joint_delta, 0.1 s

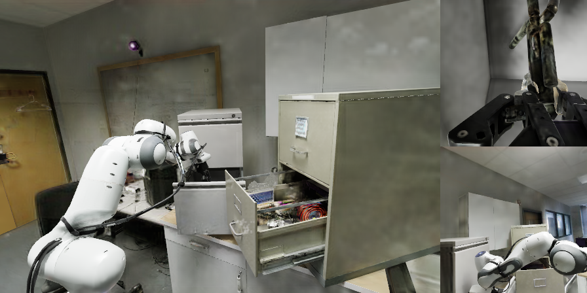R joints 14 35 1 -80 -23 118 85, 735 124 273, 17 -29 -94, 86 51 -1, 24. Camera -173 -562 784, 81 54 -23, 55 -84 -5

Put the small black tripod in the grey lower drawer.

R499495498474496524510476
